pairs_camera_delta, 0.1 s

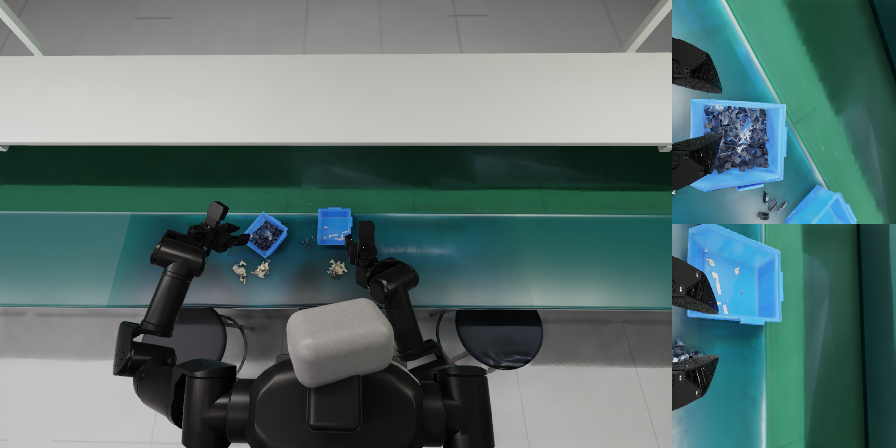R 78 42 1282, -3 -37 93, 100 0 3, 42. L -325 29 1288, 36 -12 93, 83 50 -25, 41. Camera 1297, -2 -41 -91

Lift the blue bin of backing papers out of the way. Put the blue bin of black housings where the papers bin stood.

R: position x=-12 y=-3 z=+8 rotation rx=-0.5 ry=+0.1 rz=-0.1 grip=-2 | L: position x=+1 y=-8 z=+10 rotation rx=-0.6 ry=+0.1 rz=+0.6 grip=-2
